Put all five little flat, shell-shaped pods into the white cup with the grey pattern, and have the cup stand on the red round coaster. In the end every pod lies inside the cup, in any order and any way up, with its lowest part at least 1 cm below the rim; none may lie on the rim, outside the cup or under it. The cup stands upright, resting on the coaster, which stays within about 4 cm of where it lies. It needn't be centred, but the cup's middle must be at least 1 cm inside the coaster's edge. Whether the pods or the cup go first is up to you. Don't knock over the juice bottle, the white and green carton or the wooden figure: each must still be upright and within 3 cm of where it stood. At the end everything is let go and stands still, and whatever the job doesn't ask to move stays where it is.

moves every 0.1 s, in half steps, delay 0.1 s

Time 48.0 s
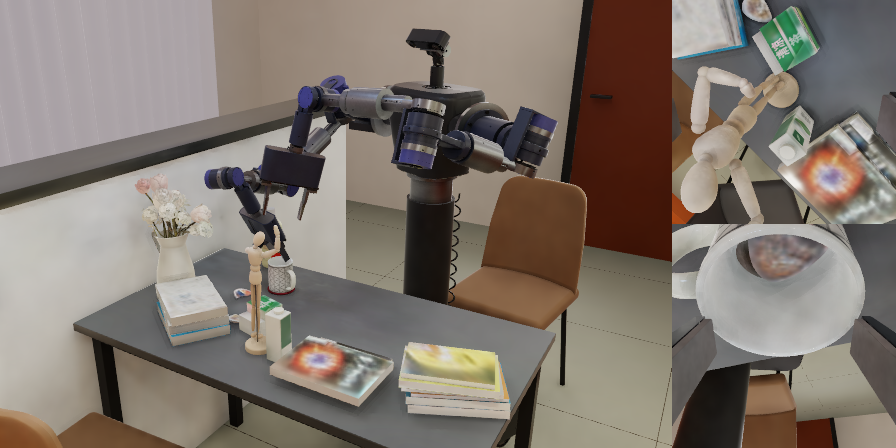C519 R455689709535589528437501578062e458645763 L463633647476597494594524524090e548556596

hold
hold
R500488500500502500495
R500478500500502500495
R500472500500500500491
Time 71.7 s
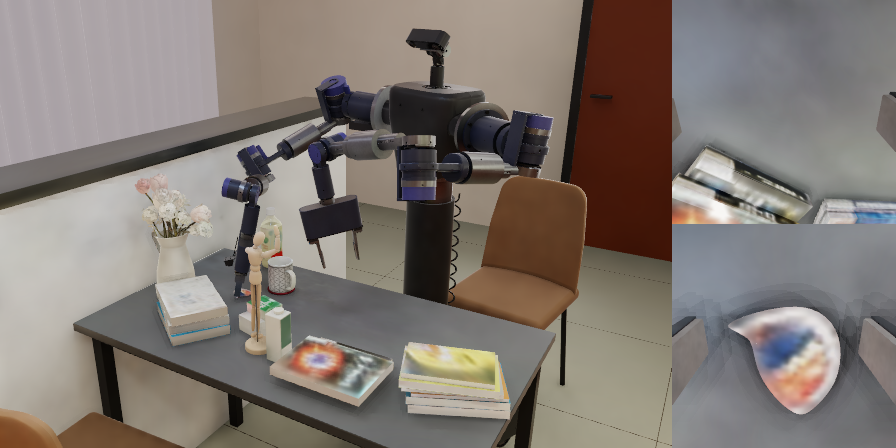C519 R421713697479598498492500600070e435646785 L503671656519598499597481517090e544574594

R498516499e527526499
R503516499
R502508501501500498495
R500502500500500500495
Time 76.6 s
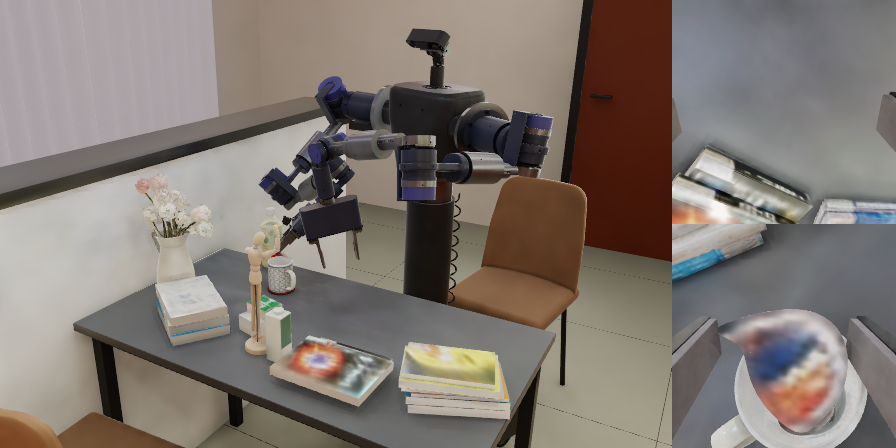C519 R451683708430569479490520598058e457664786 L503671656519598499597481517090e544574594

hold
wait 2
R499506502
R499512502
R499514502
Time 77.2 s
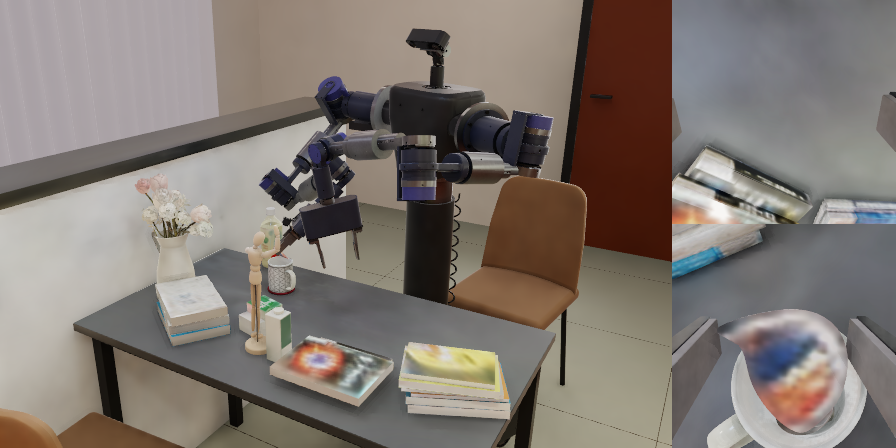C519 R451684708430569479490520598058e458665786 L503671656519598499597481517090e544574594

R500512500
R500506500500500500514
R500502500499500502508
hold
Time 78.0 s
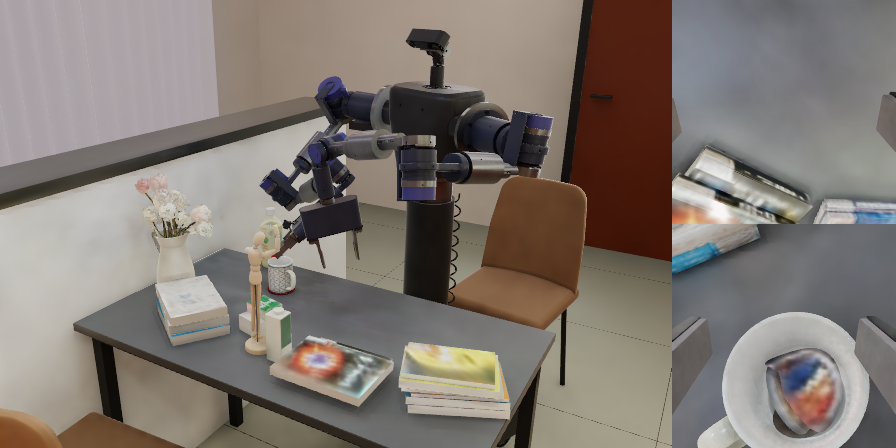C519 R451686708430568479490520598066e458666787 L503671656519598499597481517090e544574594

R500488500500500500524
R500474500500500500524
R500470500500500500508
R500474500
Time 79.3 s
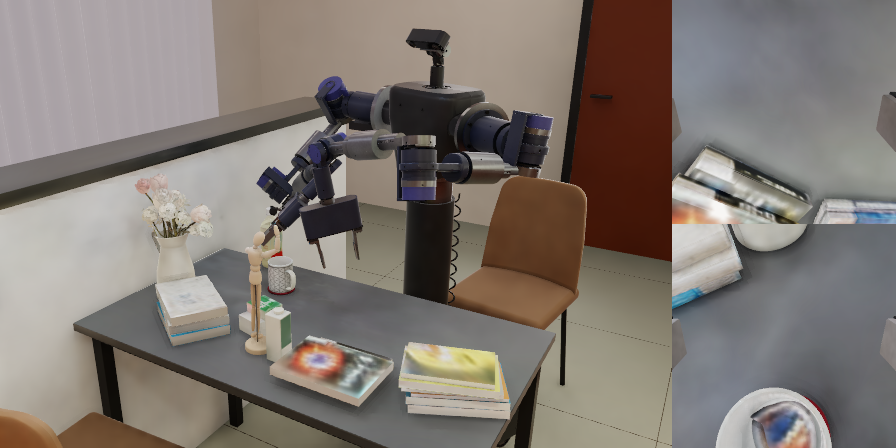C519 R437675714430571490500513599090e455663785 L503671656519598499597481517090e544574594

R376454595515530481500e476486508
R398464595512526479500e477486509
R425476580509522480500e481488507
R457486550506514487500e489492502
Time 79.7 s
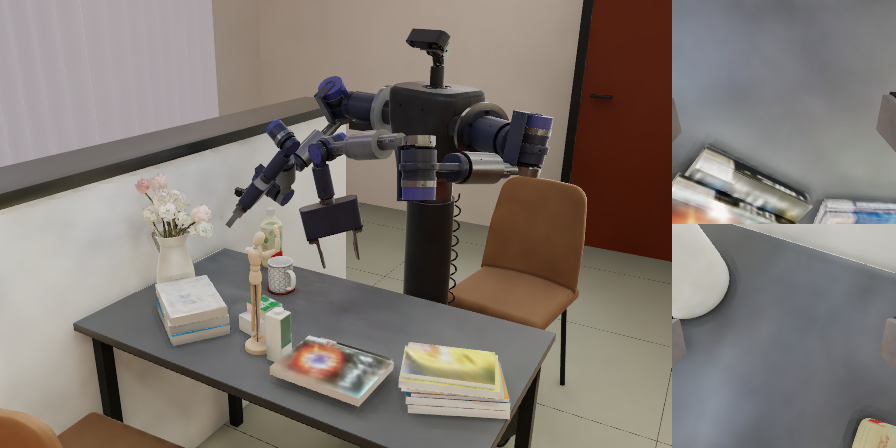C519 R414666733441580511520502598090e451660787 L503671656519598499597481517090e544574594

R484494520502506497500e496498502
R498500503
hold
hold
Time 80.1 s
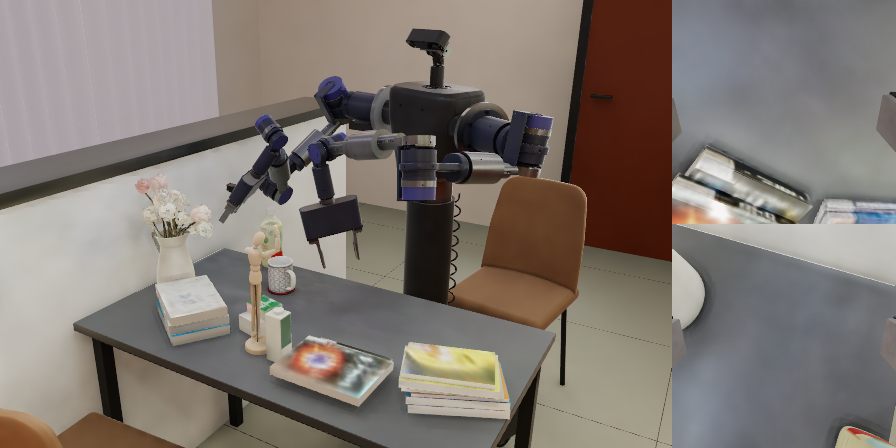C519 R410665737444581515524499597090e450659787 L503671656519598499597481517090e544574594

hold
hold
hold
hold
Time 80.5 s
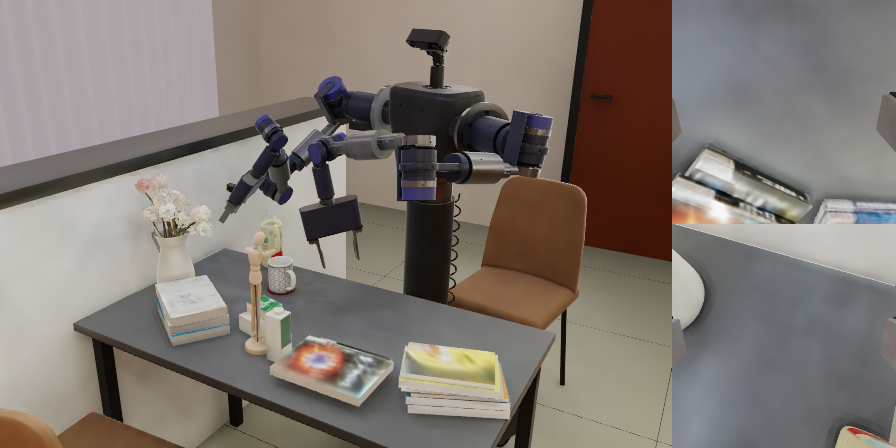C519 R410665737444581515524499597090e450659787 L503671656519598499597481517090e544574594

hold
hold
hold
hold
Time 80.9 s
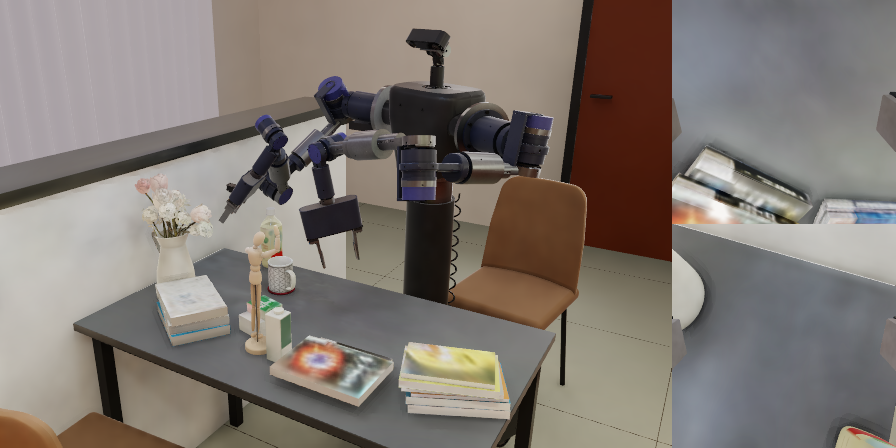C519 R410665737444581515525499597090e450659787 L503671656519598499597481517090e544574594

hold
hold
hold
hold
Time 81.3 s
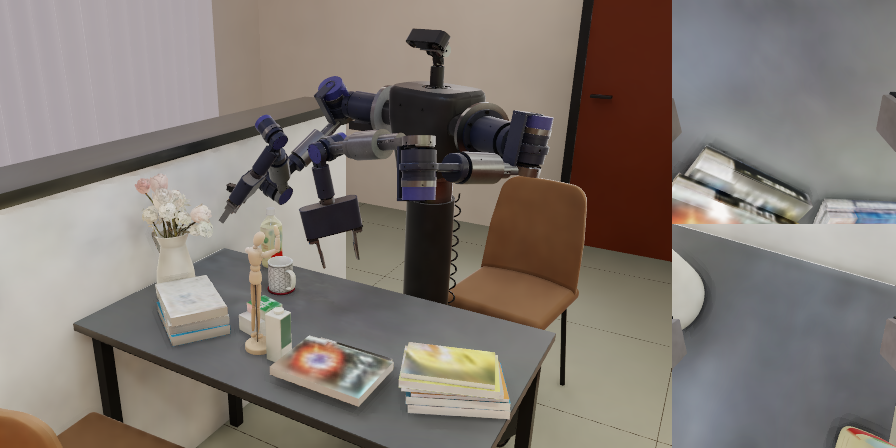C519 R410665737444581515525499597090e450659787 L503671656519598499597481517090e544574594

done
